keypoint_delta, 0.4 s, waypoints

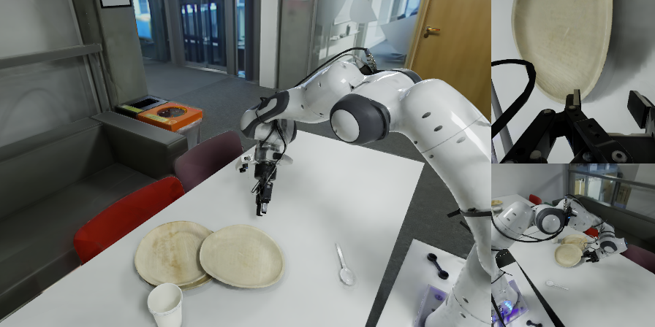R 52 658 784, -12 69 -71, -18 69 70, 55. Camera 727, 0 51 86, 100 0 0

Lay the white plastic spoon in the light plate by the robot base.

R577474455576538533512516530
